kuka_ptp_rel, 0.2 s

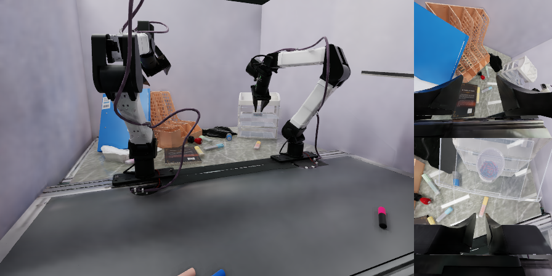R joints 24 59 59 -59 28 38, 230 -262 199, 62 -24 -75, -36 -93 0, 26. L joints -15 49 64 -31 -5 -34, 282 226 346, 94 -17 -28, 0 -86 52, 87. Camera -677 316 307, 92 -31 -24, -32 -95 0

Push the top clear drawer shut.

R: PTP_REL {A1 -2.83, A2 0.23, A3 -3.59, A4 8.88, A5 1.50, A6 -4.09}
R: GRIP(25.3)
